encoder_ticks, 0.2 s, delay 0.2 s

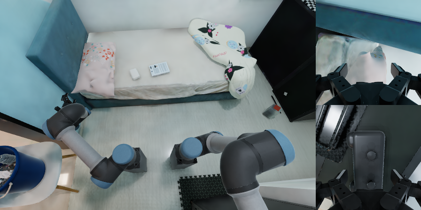R joints -348 -73 75 -92 -90 -109, -575 -458 467, 0 0 -100, -85 -52 0, 85. L joints -135 -12 74 -222 -130 -92, 593 757 97, 96 6 -26, 24 27 93, 85. Camera -149 -3 1231, 46 -3 -89, -8 -100 -1
-1911,1214,2902,1001,1024,803,85,510,1908,2891,-477,569,1001,85

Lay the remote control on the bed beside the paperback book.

-1911,1218,2943,956,1025,803,85,510,1908,2891,-477,569,1001,85
